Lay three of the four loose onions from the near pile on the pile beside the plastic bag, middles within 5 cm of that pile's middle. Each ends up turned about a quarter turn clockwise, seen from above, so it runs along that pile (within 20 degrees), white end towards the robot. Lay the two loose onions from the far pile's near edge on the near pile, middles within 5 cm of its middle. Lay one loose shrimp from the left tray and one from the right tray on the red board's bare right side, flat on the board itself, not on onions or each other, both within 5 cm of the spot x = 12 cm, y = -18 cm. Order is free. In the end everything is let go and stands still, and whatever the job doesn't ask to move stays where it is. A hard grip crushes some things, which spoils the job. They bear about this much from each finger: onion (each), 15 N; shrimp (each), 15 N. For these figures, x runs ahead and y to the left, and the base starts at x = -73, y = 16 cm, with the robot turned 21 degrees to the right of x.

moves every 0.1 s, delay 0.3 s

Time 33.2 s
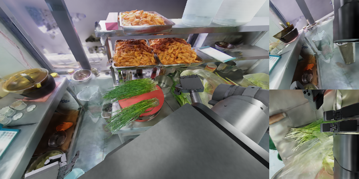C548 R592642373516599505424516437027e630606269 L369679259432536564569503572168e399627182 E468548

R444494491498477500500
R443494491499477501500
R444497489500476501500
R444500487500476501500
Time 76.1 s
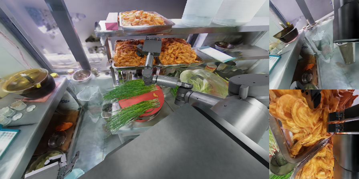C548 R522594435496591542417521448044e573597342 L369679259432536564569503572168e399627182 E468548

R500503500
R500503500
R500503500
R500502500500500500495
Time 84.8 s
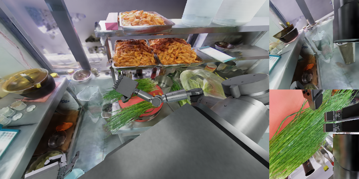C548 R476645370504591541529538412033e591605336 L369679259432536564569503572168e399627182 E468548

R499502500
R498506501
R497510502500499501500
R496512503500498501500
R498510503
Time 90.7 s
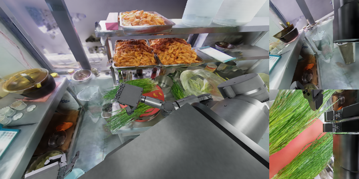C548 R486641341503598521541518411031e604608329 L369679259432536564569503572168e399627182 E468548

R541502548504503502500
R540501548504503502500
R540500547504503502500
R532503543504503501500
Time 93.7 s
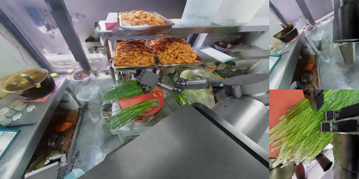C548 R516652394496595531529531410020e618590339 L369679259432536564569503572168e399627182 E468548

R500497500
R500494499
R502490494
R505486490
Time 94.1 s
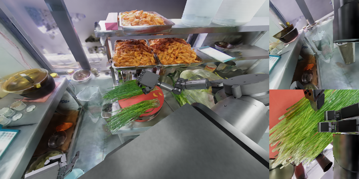C548 R516652394496595531530531410016e618590339 L369679259432536564569503572168e399627182 E468548

R507487485
R508489482
R505495490
R502499498
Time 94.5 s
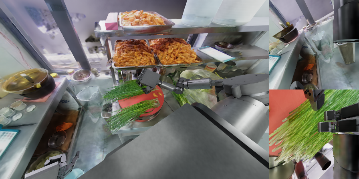C548 R517648390496595531530531410016e621588338 L369679259432536564569503572168e399627182 E468548

hold
hold
hold
hold
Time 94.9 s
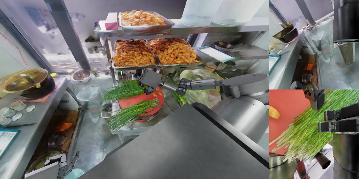C548 R519645386495595531530531410016e625586336 L369679259432536564569503572168e399627182 E468548

R502497494
R504494488
R505492475499499500500
R506490464497499499500
R502496454494497498500
R498503447492495498500
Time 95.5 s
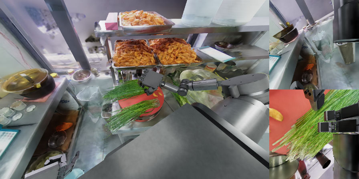C548 R520643383496595531530531410016e627585334 L369679259432536564569503572168e399627182 E468548

R497505452493496499500
R497506458494496499500
R498509468495497498500
R500512477497498499500
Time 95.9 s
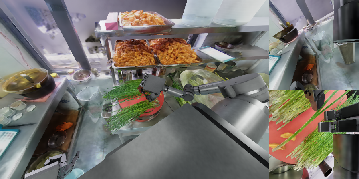C548 R521642363497597523535523409016e633583330 L369679259432536564569503572168e399627182 E468548

R501515483
R502517487
R502515491
R502513493
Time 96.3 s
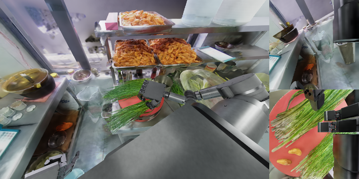C548 R520646350497599517539517409016e633585328 L369679259432536564569503572168e399627182 E468548

R501507497
R500502499
hold
hold
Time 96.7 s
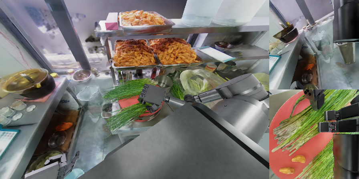C548 R521651347497599517539517409016e632588328 L369679259432536564569503572168e399627182 E468548

R500500500499500500509
R500499500499500500508
R500497500500500500508
R500496500500500500506
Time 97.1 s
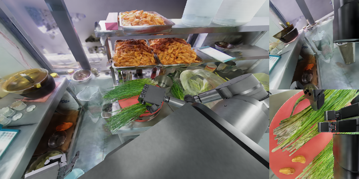C548 R521651347497599517539516409019e632588328 L369679259432536564569503572168e399627182 E468548

R501492500
R501488501
R504480506499503499500
R508472510499505498500
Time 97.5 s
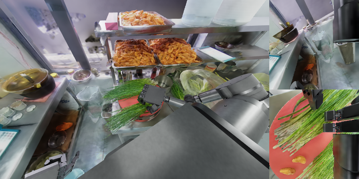C548 R521651346498599516539516409031e633587327 L369679259432536564569503572168e399627182 E468548

R517473519498509497500
R525476528496514495500
R525480528496514495506
R522484525497513496506
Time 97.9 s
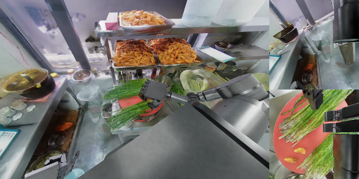C548 R524641350501599515534514407031e636582326 L369679259432536564569503572168e399627182 E468548

R518487520497511496500
R514488515497508497500
R510492511499506499500
R507494508499504499500
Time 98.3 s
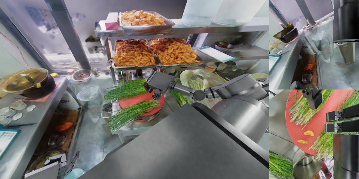C548 R535633363512599510514508401037e641575324 L369679259432536564569503572168e399627182 E468548

R503497503
hold
hold
hold
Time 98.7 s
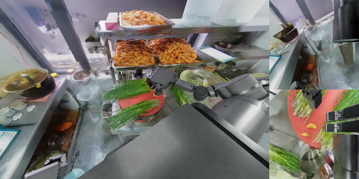C548 R539630367515599507506506400037e642573324 L369679259432536564569503572168e399627182 E468548

hold
hold
hold
hold
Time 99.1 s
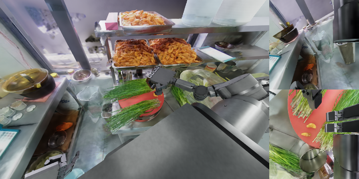C548 R539630368515599507506506400037e642573324 L369679259432536564569503572168e399627182 E468548

hold
hold
hold
hold
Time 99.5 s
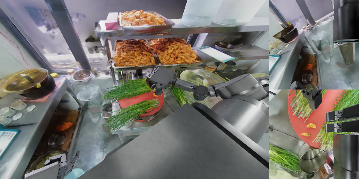C548 R539630367515599507506506400037e642573324 L369679259432536564569503572168e399627182 E468548

hold
hold
hold
hold
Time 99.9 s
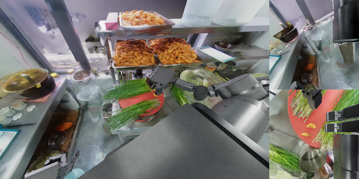C548 R539630367515599507506506400037e642573324 L369679259432536564569503572168e399627182 E468548

done
